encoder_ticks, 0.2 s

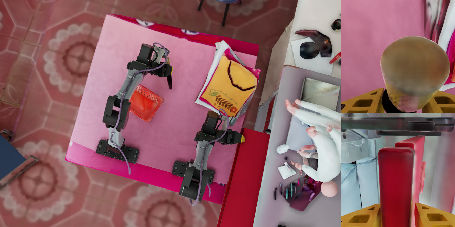R joints -3 66 24 -14 73 -35, 195 -356 132, 12 -96 -25, 2 -25 97, 24. L joints -4 109 80 -33 38 -8, 434 55 114, 32 -64 -70, -21 -76 61, 27. Camera -100 -104 1957, 18 5 -98, 27 -96 0
2019,2797,2316,1893,2873,1653,24,2002,3292,2953,1675,2485,1954,27

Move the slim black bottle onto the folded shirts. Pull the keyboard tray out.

2022,2796,2316,1881,2878,1649,17,2002,3297,2983,1649,2497,1953,21
